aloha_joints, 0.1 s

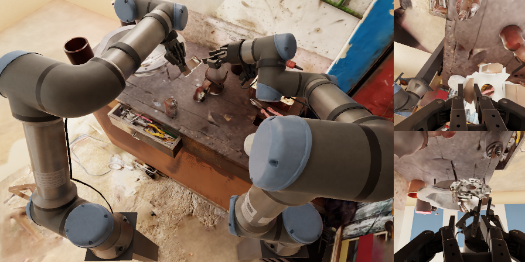R joints 81 -89 119 -154 -41 132, 572 -56 324, 49 69 -54, -82 57 0, 39. L joints 67 -60 66 -80 -122 -92, 581 42 266, -41 -41 -81, 89 -36 -28, 16. Camera -132 -8 929, 53 0 -85, -1 -100 -1
[1.167, -1.055, 1.156, -1.402, -2.137, -1.612, 0.18, 1.412, -1.561, 2.075, -2.691, -0.711, 2.296, 0.45]

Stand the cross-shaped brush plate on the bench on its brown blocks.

[1.167, -1.055, 1.156, -1.402, -2.137, -1.612, 0.00, 1.434, -1.497, 2.078, -2.792, -0.700, 2.339, 0.45]
